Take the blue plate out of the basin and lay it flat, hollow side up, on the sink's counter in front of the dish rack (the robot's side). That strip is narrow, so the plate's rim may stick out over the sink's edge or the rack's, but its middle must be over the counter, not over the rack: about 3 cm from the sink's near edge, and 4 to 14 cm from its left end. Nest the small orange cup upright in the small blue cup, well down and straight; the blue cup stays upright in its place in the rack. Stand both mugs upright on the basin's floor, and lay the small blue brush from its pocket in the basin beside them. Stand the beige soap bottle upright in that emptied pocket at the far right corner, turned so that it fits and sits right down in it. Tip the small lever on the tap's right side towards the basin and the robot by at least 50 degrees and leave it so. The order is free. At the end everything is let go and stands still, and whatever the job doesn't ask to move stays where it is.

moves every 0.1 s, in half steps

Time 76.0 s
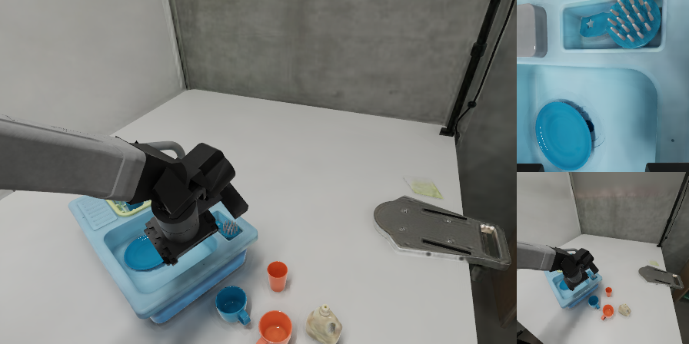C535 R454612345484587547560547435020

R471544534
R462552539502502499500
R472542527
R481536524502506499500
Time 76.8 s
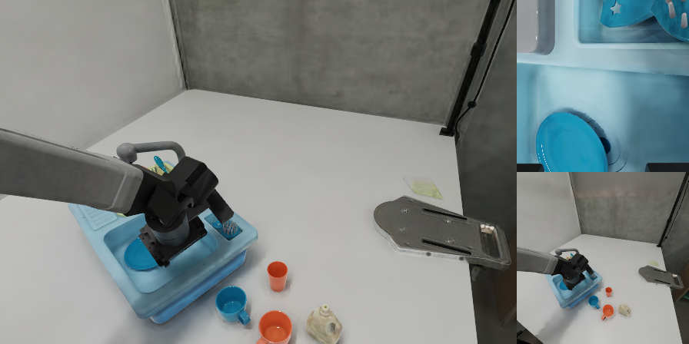C535 R447622353482585549561549438020

R498528513498506497500
R500524512498506497500
R504522511500506496500
R508518510500506496500
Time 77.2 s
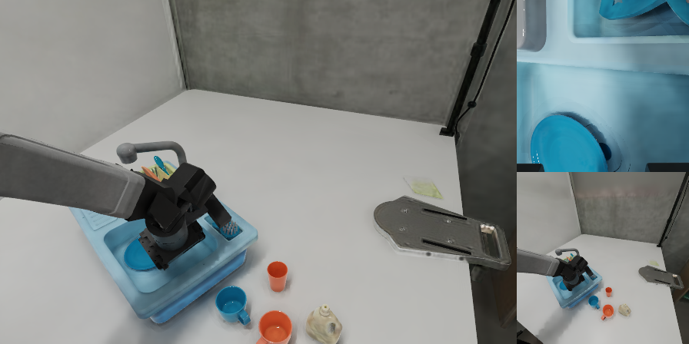C535 R445625354482585549561549438020

R509514511499506494500
R508512510499506494500
R508508510499506494500
R509506509499506494500
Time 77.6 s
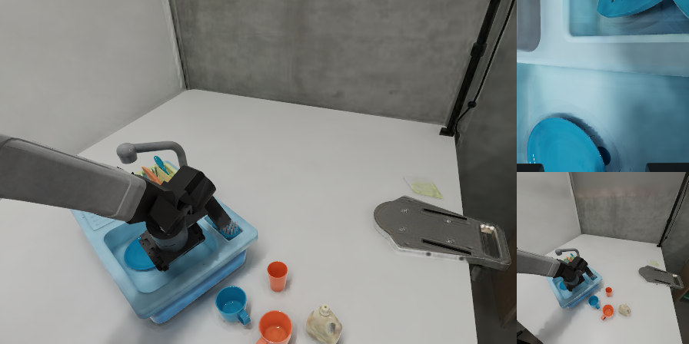C535 R445627354481585549561549438020

R511504508499506494500
R511504508499506494500
R510504506499506494500
R511502508499506494500
R510502506500506496500
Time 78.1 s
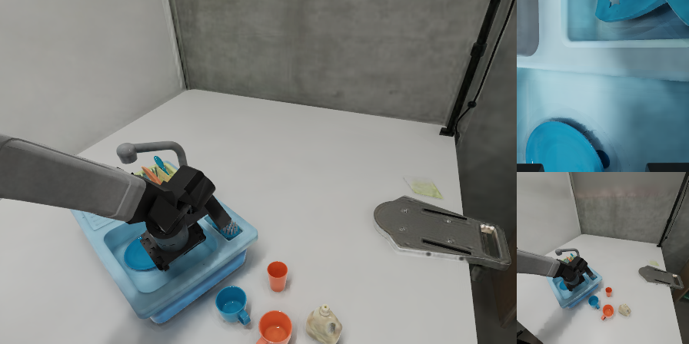C535 R445627355483586549561548437020

R506502503
R504500503
hold
hold
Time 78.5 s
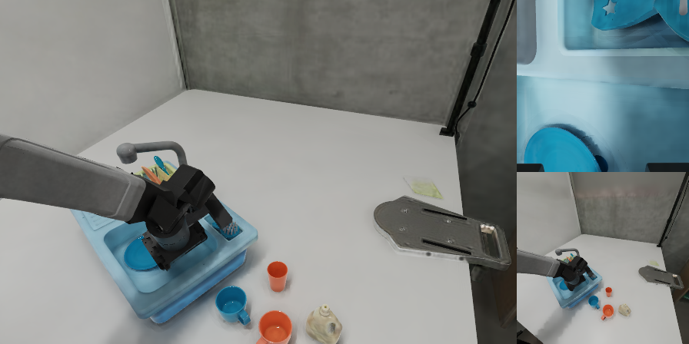C535 R446627355485586549560547436020

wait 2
R498504497
R497508495497498502500
R494512494
R493516492
R494514494495500503500
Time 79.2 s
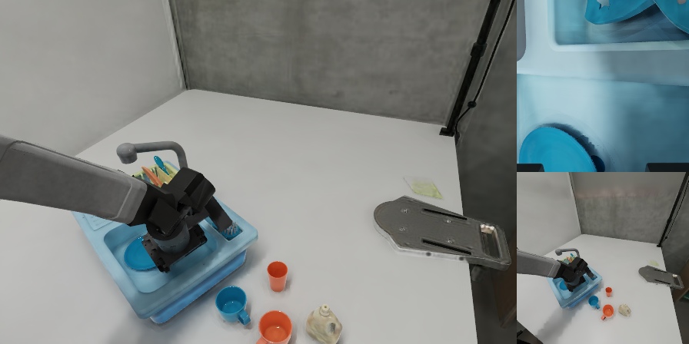C535 R446629355485586548560547435020

R496512493
R496514493
R495516491495500503500
R500500500500500500500
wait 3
R497500502
R492500507499498503500
R491500509
R490500510
